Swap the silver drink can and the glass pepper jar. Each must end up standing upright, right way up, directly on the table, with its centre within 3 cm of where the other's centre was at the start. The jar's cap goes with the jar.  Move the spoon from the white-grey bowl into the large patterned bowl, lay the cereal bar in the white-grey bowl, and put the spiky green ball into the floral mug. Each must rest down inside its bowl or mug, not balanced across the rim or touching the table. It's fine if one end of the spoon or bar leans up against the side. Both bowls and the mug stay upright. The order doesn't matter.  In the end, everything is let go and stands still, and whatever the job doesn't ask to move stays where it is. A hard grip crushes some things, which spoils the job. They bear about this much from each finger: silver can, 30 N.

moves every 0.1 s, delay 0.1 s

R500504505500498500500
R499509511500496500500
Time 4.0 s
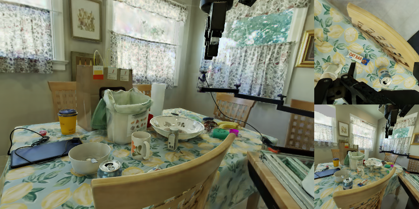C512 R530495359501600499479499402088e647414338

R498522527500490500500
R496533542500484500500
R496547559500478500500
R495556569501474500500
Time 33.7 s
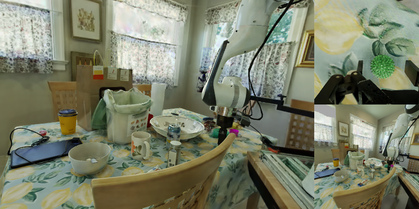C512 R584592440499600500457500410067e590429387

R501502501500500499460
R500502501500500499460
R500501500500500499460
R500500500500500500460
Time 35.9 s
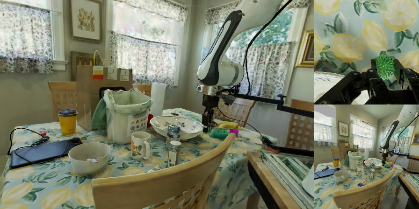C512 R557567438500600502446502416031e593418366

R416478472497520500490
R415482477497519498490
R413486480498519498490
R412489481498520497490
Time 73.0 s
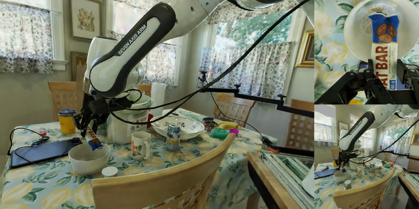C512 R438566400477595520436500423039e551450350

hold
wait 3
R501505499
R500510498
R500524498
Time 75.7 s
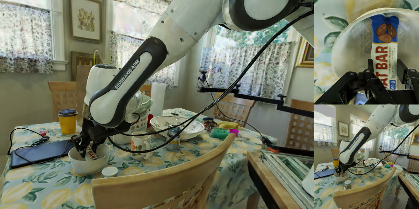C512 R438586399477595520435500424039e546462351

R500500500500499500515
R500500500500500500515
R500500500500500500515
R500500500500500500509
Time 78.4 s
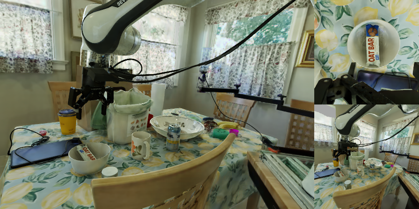C512 R445548392492599506436499423088e557441351

R508499499
R507499500
R505498500
R504497500
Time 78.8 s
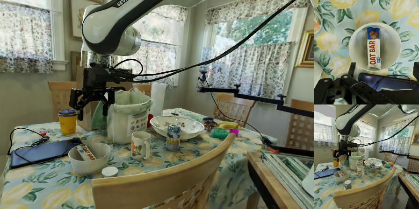C512 R446549391493600505435500424088e557441352

R503497500
R502497500
R502498500
hold
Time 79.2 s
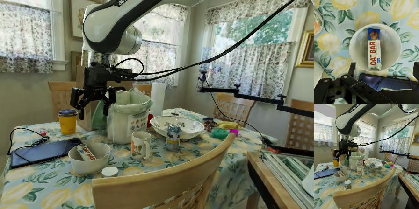C512 R447548391493600505436500423088e558440352

hold
hold
hold
hold
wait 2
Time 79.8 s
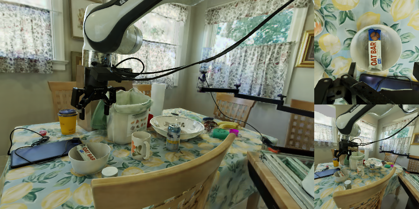C512 R448548391494600505436500423088e558440352

hold
hold
hold
hold
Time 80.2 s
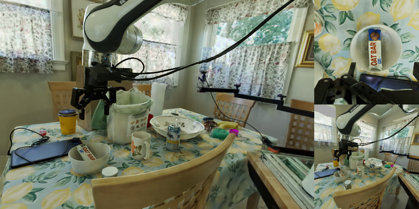C512 R448548391494600505435500424088e558440352

hold
hold
hold
hold
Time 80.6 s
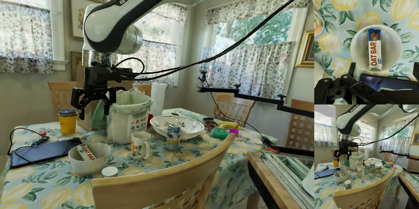C512 R448548391494600505435500424088e558440352

hold
hold
hold
hold
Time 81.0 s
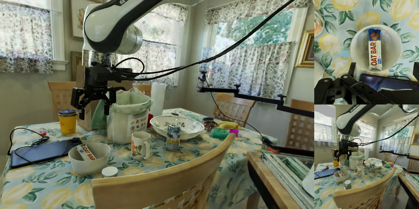C512 R448548391494600505435500424088e558440352

done
